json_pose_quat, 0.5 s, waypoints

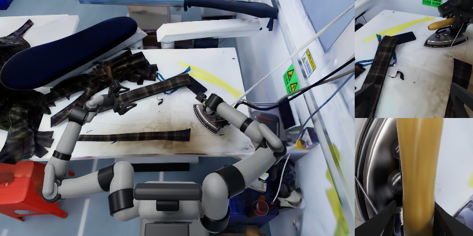R 487 -216 92, 36 -15 -92, 71 -60 37, 42. L 465 199 240, 44 -80 -40, -89 -45 -7, 89. Camera -109 -29 1057, 49 1 -87, 1 -100 0
{"right": {"position": [0.487, -0.216, 0.092], "rotation": [0.146, 0.884, 0.423, 0.134], "gripper": 0.042}, "left": {"position": [0.465, 0.199, 0.240], "rotation": [0.261, 0.702, -0.454, 0.483], "gripper": 0.089}}

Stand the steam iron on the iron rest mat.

{"right": {"position": [0.488, -0.219, 0.094], "rotation": [0.145, 0.883, 0.423, 0.142], "gripper": 0.000}, "left": {"rotation": [0.264, 0.701, -0.455, 0.481]}}
